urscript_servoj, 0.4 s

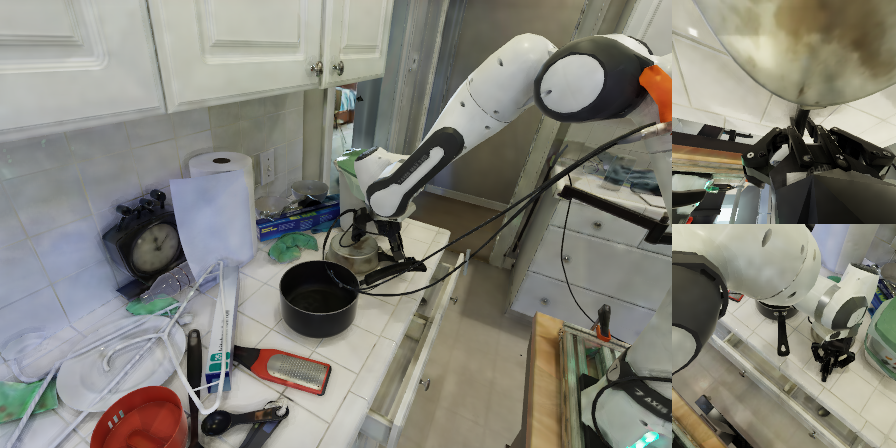R joints -15 36 -4 -107 -18 125 152, 501 -240 16, -37 -17 -91, 41 -91 0, 22. Camera 315 551 585, 40 -76 -51, -86 -50 7
servoj([-0.2675, 0.6290, -0.0768, -1.8615, -0.3121, 2.1730, 2.6460])
rq_move(188)

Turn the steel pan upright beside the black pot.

servoj([-0.2908, 0.4782, -0.0637, -1.9697, -0.3180, 2.2623, 2.4383])
rq_move(254)
